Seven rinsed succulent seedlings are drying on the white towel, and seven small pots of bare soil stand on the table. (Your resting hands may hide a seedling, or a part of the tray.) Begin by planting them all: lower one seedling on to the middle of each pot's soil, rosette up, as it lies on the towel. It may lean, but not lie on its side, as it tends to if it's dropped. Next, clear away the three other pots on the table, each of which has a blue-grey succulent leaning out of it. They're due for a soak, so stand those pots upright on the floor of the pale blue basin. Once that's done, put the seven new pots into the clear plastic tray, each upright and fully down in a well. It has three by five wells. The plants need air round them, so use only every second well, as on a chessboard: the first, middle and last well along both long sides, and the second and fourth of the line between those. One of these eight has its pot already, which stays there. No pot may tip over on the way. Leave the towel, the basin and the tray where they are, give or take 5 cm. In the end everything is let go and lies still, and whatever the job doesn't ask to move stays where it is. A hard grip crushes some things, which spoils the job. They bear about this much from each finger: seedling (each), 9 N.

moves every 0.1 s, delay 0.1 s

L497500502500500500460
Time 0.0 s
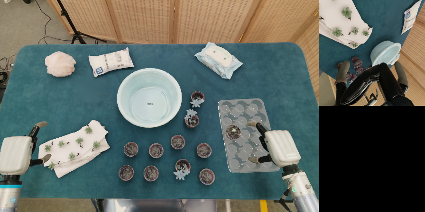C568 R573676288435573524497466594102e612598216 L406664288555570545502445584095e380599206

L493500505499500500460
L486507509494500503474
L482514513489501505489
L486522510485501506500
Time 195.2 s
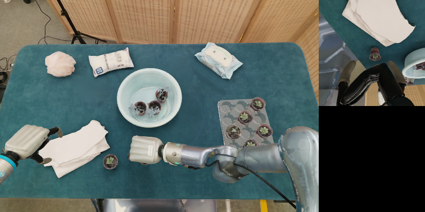C568 R485689279496597475401500513051e565589264 L410670284550585485528500596070e379586191

R531497521499511500500
R530497520500511501500
R531499520500511500500
R530498520499511500500
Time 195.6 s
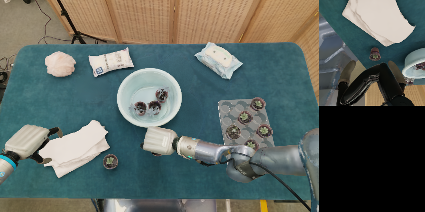C568 R499688287493597476404500529051e573587261 L410670284550585485528500596070e379586191

R530498520499511501500
R530499521500511501500
R531500521500511500500
R530499521500511500500
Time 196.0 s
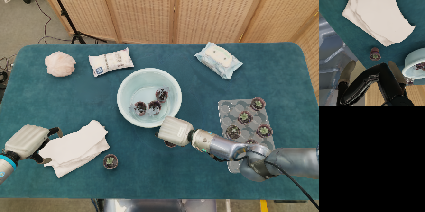C568 R509688294490597476409500541051e578587259 L410670284550585485528500596070e379586191

R531499522500511501500
R530499521500511501500
R531499521501510500500
R531498521500510500500
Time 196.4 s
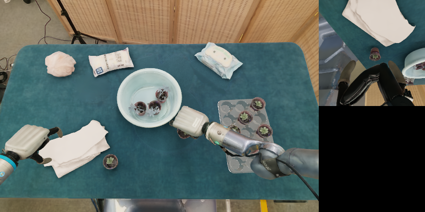C568 R521688302486597478416500554051e582586257 L410670284550585485528500596070e379586191

R531498521500511500500
R531499521500511500500
R531500521500511501500
R531499521501510500500
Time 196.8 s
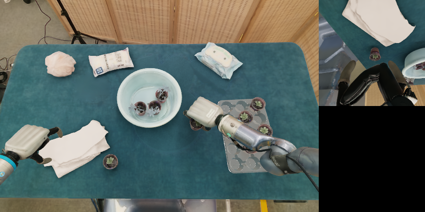C568 R535688312483597481426500568051e585586255 L410670284550585485528500596070e379586191

R531500520500510500500
R531500521500511501500
R531500520500511500500
R530502519500510501500
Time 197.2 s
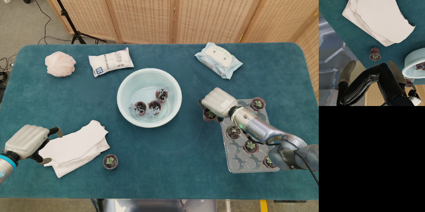C568 R548688320480597484437501578051e587587254 L410670284550585485528500596070e379586191

R529502519500510501500
R527503517500509500500
R517501511500506500500
R514503509500504500500
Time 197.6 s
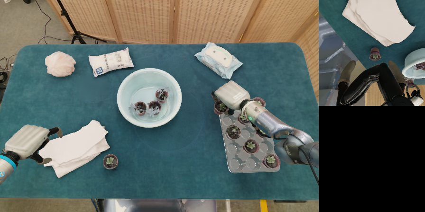C568 R557689326479597486446500584051e588589253 L410670284550585485528500596070e379586191

R513505509500503501500
R514506508
R510505506500501500500
R508503505
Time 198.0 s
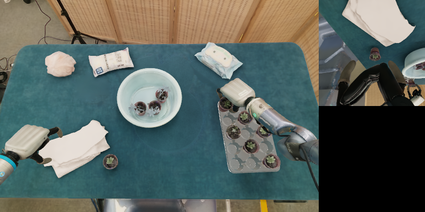C568 R562691329478597487449500586051e588592253 L410670284550585485528500596070e379586191

R506502504500501500500
R507502504
R506502504500502501500
R506502504
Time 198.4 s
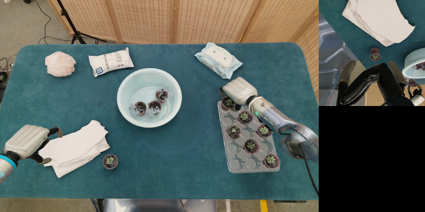C568 R565692331478597487450500587051e587594254 L410670284550585485528500596070e379586191

R504501504
R503500502
hold
hold
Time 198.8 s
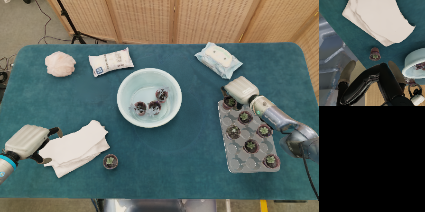C568 R567693332477597487451500587051e587596254 L410670284550585485528500596070e379586191

hold
R500507500
R501515499
R501520498
R500520499
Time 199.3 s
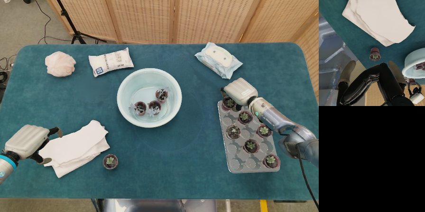C568 R567697332477597487451500587051e586599254 L410670284550585485528500596070e379586191

R500514500
R500509499
R500503501500500500530
R499501500500500500530
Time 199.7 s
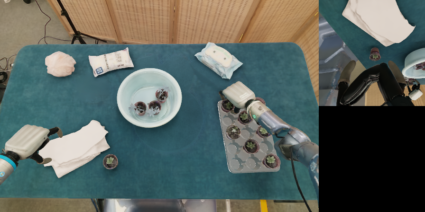C568 R567702332477597487451500587053e585605253 L410670284550585485528500596070e379586191

R499500500500500500514
R499500500500500501505
hold
hold
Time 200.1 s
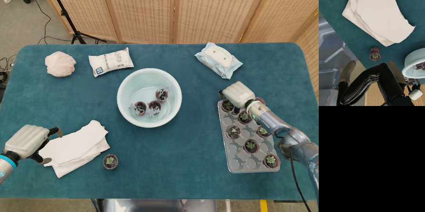C568 R567702332477596487451500587066e585605253 L410670284550585485528500596070e379586191

hold
R500496500
R500492500
R494479498
R485468496
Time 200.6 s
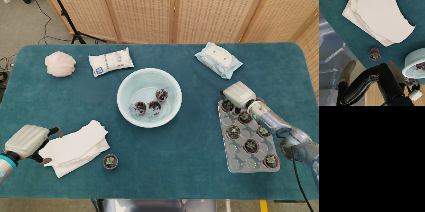C568 R567700331478597487451501587066e585602253 L410670284550585485528500596070e379586191

R475470493501498501500
R471479490500497501500
R479490492
R479491493500498502500
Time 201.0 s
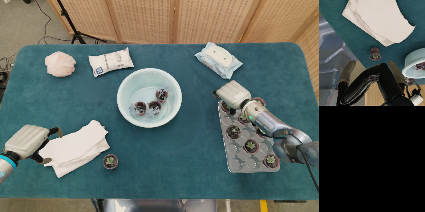C568 R558691327479597486448501585066e588591253 L410670284550585485528500596070e379586191

R473492489500496501500
R465490487501495501500
R466491488501495501500
R466494487500496502500
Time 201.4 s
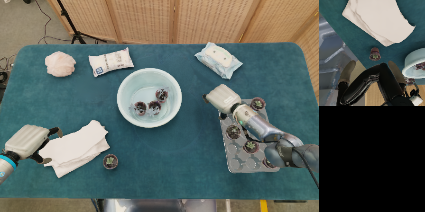C568 R547689321480597485442501582066e586588254 L410670284550585485528500596070e379586191

R467494487500496501500
R466495487500496502500
R467496487500495501500
R468498486500495501500
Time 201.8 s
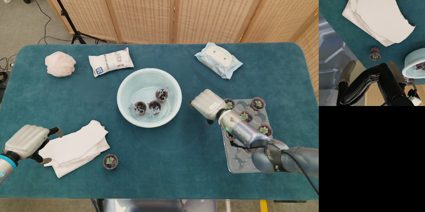C568 R532687315481597484436500577066e582586257 L410670284550585485528500596070e379586191

R467499485500496501500
R467500485500496501500
R466499485499495501500
R468499486500495500500
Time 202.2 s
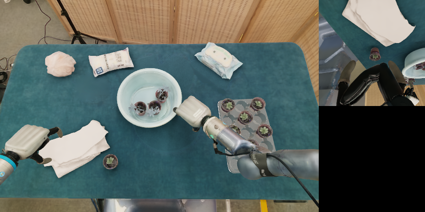C568 R521687309481597482432500573066e577586259 L410670284550585485528500596070e379586191

R467499485500495501500
R467500484499496501500
R467499485500496500500
R466498485500495501500
